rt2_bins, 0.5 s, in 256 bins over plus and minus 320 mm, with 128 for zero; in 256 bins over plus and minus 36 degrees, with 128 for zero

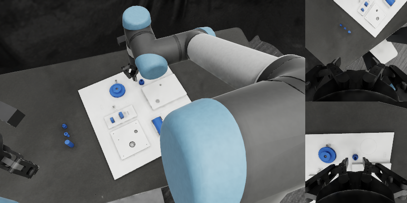R 605 -95 64, 1 0 -100, 18 -98 0, 43. L 323 247 299, -2 0 -100, -66 -75 1, 85. Camera 161 -8 774, 41 -13 -90, -28 -96 0

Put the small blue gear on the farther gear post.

0 128 129 118 128 128 128 127 128 128 128 128 128 128 1
